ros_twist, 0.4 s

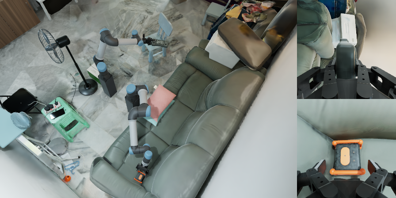R -634 -957 531, -57 -13 -81, -21 98 0, 85. L 690 -43 753, 56 -83 0, 0 0 100, 31. Camera -780 -1187 2771, 34 29 -89, 64 -77 0

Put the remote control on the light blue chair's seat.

right_twist: {linear: {x: 0.000, y: 0.000, z: 0.000}, angular: {x: 0.00, y: 0.00, z: 0.00}}
right_gripper: {position: 0.085}
left_twist: {linear: {x: 0.110, y: 0.261, z: -0.195}, angular: {x: 0.00, y: 0.01, z: 0.33}}
left_gripper: {position: 0.000}
